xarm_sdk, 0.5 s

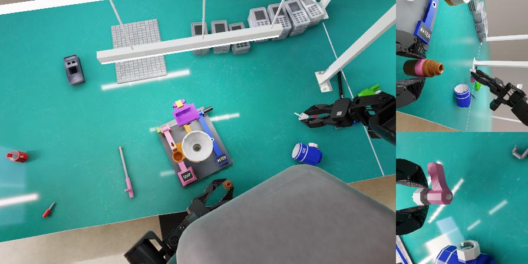R 363 -405 53, 28 49 -83, -77 63 11, 29. L 181 -58 58, 50 -83 -23, -86 -52 1, 30. Camera 168 51 861, 27 -6 -96, -21 -98 0
right.set_servo_cartesian([363.0, -405.0, 53.2, 172.7, 33.4, -133.1])
right.set_gripper_position(265)
left.set_servo_cartesian([181.3, -57.6, 58.2, 177.0, -76.6, -56.0])
left.set_gripper_position(271)

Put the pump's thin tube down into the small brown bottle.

right.set_servo_cartesian([363.0, -405.0, 53.1, 172.7, 33.5, -133.1])
right.set_gripper_position(0)
left.set_servo_cartesian([203.5, -74.3, 56.6, 171.1, -77.1, -49.2])
left.set_gripper_position(0)
